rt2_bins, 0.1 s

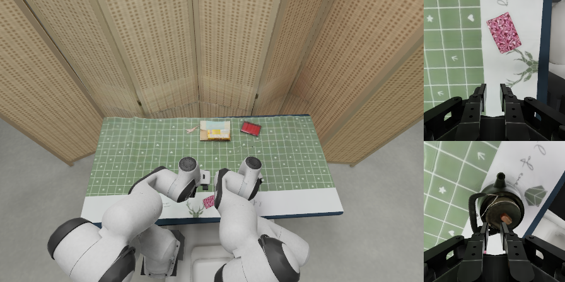R 251 -138 117, -9 10 -99, -89 -46 3, 18. L 253 93 152, 0 0 -100, -100 -1 0, 20. Camera -87 -7 1261, 49 1 -87, 3 -100 0

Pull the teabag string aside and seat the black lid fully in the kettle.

0 128 128 128 128 127 127 201 128 128 128 128 128 128 195
